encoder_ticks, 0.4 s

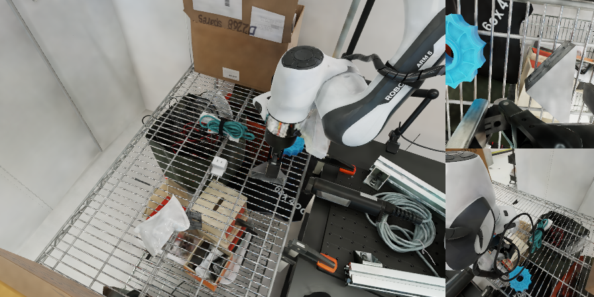R joints -46 34 32 -136 -51 159 21, 473 -51 48, 1 1 -100, -19 98 1, 75. Camera 411 381 682, 26 -53 -80, -90 -44 0
1521,2437,2413,501,1465,3855,2285,75

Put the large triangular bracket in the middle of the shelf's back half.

1577,2497,2351,541,1407,3878,2334,76
